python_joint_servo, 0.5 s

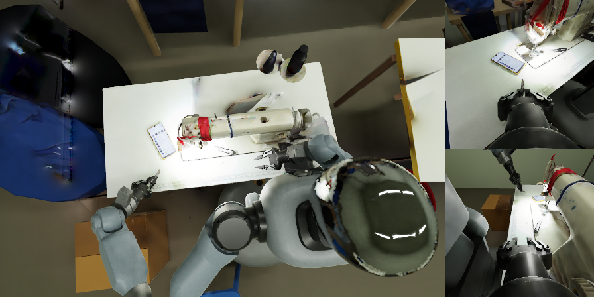R joints -69 65 0 132 -28 -40 -72, 191 75 80, -2 72 -70, 100 3 0, 29. L joints 135 -46 -85 -99 -29 4 57, 187 512 42, 50 -36 -79, -57 -82 1, 11. Camera 75 217 1136, 18 -1 -98, -12 -99 -1
right.servo_j([-1.212, 1.128, -0.008, 2.311, -0.481, -0.696, -1.264])
right.gripper.move(0.029)
left.servo_j([2.353, -0.811, -1.481, -1.736, -0.511, 0.067, 1.003])
left.gripper.move(0.011)

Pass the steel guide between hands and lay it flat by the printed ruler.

right.servo_j([-1.213, 1.129, -0.007, 2.311, -0.482, -0.695, -1.265])
right.gripper.move(0.030)
left.servo_j([2.310, -0.788, -1.455, -1.631, -0.527, 0.056, 0.988])
left.gripper.move(0.000)
